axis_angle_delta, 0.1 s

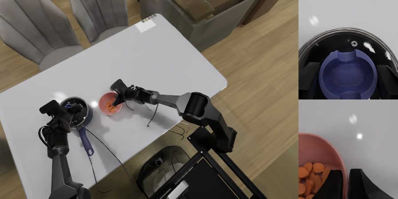R 511 -14 49, 59 34 -74, 29 -94 -20, 5. L 555 227 124, 65 -4 -76, -5 -100 1, 58. Camera 176 20 779, 27 -21 -94, -60 -80 1

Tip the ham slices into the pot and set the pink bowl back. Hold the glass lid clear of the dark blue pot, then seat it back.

right position: 0.2 -0.1 0.9; rotation: 0.66 -0.57 -0.49 0.6; gripper: 0.0
left position: 0.3 0.2 0.7; rotation: 0.36 -0.92 -0.15 1.0; gripper: 1.7
